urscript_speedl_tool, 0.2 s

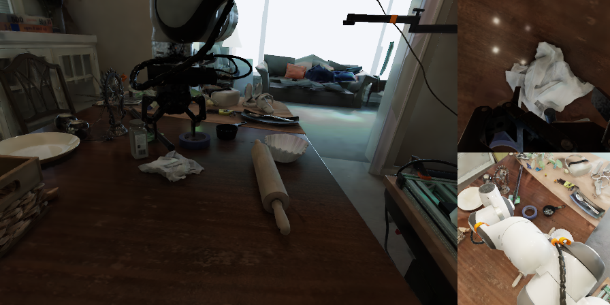R -120 225 579, 0 100 -1, -95 0 -31, 88. Camera 326, 3 41 91, 100 -6 0

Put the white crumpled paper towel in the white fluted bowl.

speedl(in_tool([0.013, 0.016, 0.032, 0.00, 0.02, -0.07]), a=5)
rq_move(2)
